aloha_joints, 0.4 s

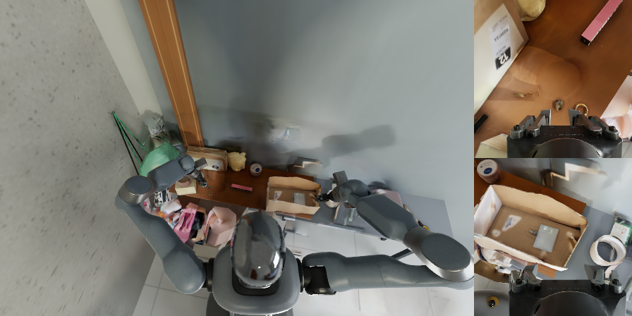R joints -56 -36 13 124 125 -39 9, 383 -355 228, 33 8 -94, 22 -97 -1, 72. L joints -46 -47 109 -79 -67 27 37, 551 248 49, 11 -24 -96, -91 -41 0, 28. Camera -138 37 1373, 55 2 -83, 1 -100 -2
[-0.811, -0.827, 1.909, -1.380, -1.167, 0.472, 0.641, 0.27, -0.983, -0.621, 0.221, 2.168, 2.178, -0.682, 0.157, 0.70]

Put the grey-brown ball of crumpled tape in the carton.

[-0.753, -0.860, 1.903, -1.341, -1.179, 0.450, 0.617, 0.28, -0.983, -0.621, 0.221, 2.168, 2.178, -0.682, 0.157, 0.70]
